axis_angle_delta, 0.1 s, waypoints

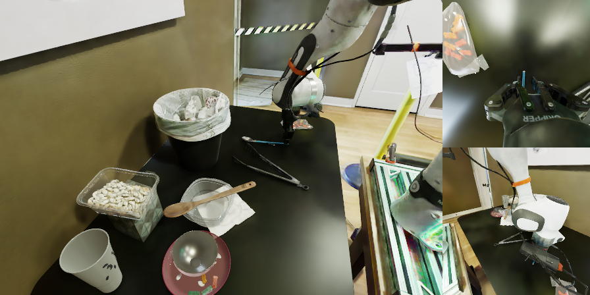R 415 -338 34, -1 0 -100, -31 95 0, 34. Camera 349 532 630, 33 -72 -61, -92 -40 -3

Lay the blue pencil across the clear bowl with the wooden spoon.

position: 0.4 -0.3 -2.1; rotation: -0.25 -0.04 0.97 0.5; gripper: 3.3
